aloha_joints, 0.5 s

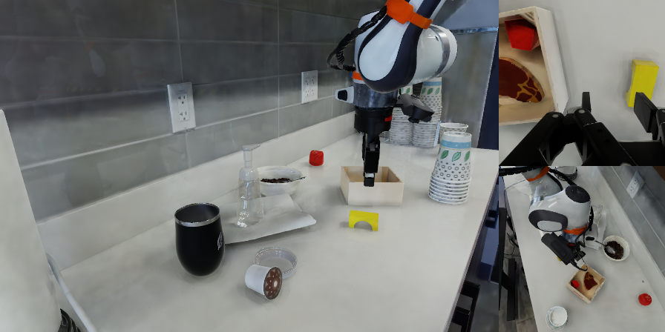R joints -12 4 -1 -145 -8 153 -40, 464 -109 101, 4 -8 -100, -58 81 -9, 48. Camera 67 528 368, 76 -57 -31, -61 -79 -4
[-0.207, 0.077, -0.009, -2.530, -0.142, 2.667, -0.704, 0.55]

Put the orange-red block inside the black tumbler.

[-0.380, 0.308, -0.018, -2.198, 0.020, 2.505, -1.188, 0.60]
